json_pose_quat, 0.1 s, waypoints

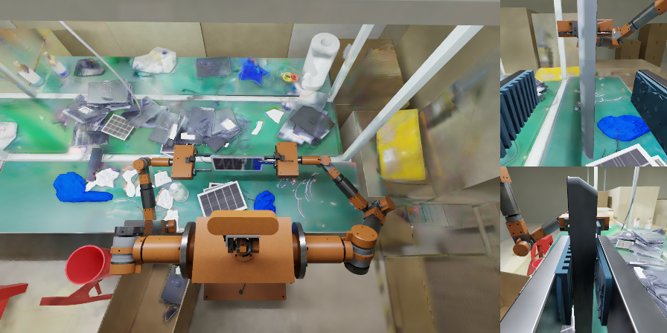R 386 -72 342, 0 100 -1, 100 0 0, 11. L 389 166 301, 0 -100 0, -100 0 -1, 64. Camera -33 -8 1342, 36 -1 -93, 0 -100 1
{"right": {"position": [0.386, -0.072, 0.342], "rotation": [0.499, -0.503, -0.500, -0.498], "gripper": 0.011}, "left": {"position": [0.389, 0.166, 0.301], "rotation": [0.499, 0.498, -0.503, 0.501], "gripper": 0.064}}

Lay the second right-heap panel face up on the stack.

{"right": {"position": [0.386, -0.072, 0.344], "rotation": [0.501, -0.500, -0.501, -0.498], "gripper": 0.000}, "left": {"position": [0.389, 0.138, 0.301], "rotation": [0.503, 0.495, -0.500, 0.502], "gripper": 0.037}}
